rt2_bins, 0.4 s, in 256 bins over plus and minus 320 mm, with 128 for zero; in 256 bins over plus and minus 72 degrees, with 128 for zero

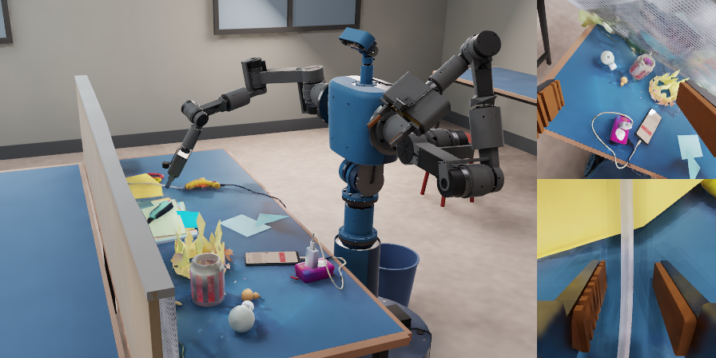R 565 -486 19, 43 -18 -88, -39 -92 0, 25. L 226 490 447, 80 1 -60, 31 -86 41, 68. Camera 950 1675 828, -32 -88 -34, -94 35 0

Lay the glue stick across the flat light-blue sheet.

0 128 128 128 128 128 128 224 128 128 128 128 128 128 0
